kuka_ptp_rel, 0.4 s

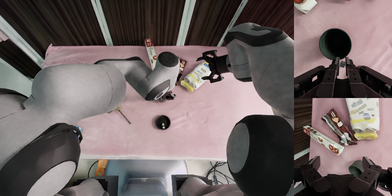R joints 17 6 -34 -131 60 129 -44, 556 -306 202, 34 54 -77, -76 -31 -57, 85. L joints -18 21 -21 -121 13 141 -60, 454 -117 108, 3 0 -100, -55 -83 -2, 12. Camera 119 -53 857, 40 2 -91, -2 -100 -3

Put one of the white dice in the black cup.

R: GRIP(85.0)
L: PTP_REL {A1 -0.04, A2 1.25, A3 0.82, A4 1.83, A5 0.17, A6 -0.45, A7 -1.48}
L: GRIP(0.5)
